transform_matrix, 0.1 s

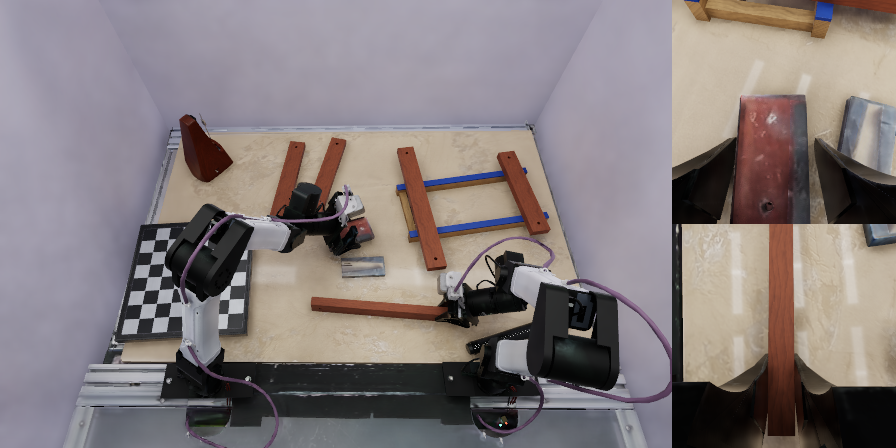R 144 -213 29, 7 83 -56, 100 -10 -1, 20. L 363 -17 37, 28 -83 -49, -95 -31 -1, 72. Camera -159 -1 963, 51 2 -86, 0 -100 -3
right matrix: 0.060 0.995 0.075 0.144 0.554 -0.096 0.827 -0.213 0.831 -0.009 -0.557 0.029; gripper: 0.020
left matrix: 0.144 -0.950 0.277 0.363 -0.467 -0.312 -0.827 -0.017 0.872 -0.010 -0.489 0.037; gripper: 0.072

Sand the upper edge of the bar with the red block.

right matrix: 0.046 0.995 0.083 0.147 0.561 -0.095 0.823 -0.214 0.827 0.009 -0.563 0.029; gripper: 0.000
left matrix: 0.142 -0.950 0.276 0.363 -0.467 -0.311 -0.828 -0.017 0.873 -0.011 -0.488 0.037; gripper: 0.031
